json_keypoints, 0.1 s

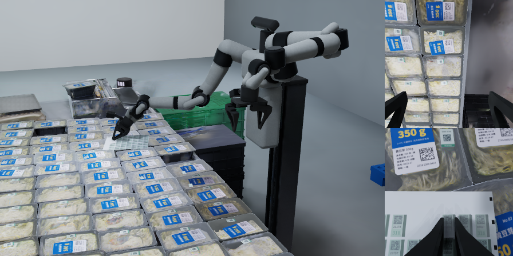R 576 -447 69, 60 -21 -77, -28 -96 4, 12. L 297 450 397, 3 0 -100, -100 1 -3, 89. Camera 920 1635 878, -32 -88 -34, -94 34 0
{"right": {"points": [504.1, -421.7, 162.0, 580.6, -431.5, 68.8, 571.6, -462.1, 70.1]}, "left": {"points": [293.4, 450.0, 517.1, 242.3, 450.2, 395.7, 351.1, 449.4, 398.6]}}

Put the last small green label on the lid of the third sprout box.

{"right": {"points": [508.5, -421.9, 185.6, 585.8, -432.9, 93.2, 577.3, -461.9, 94.5]}, "left": {"points": [293.4, 450.1, 517.2, 242.4, 450.3, 395.7, 351.1, 449.5, 398.8]}}
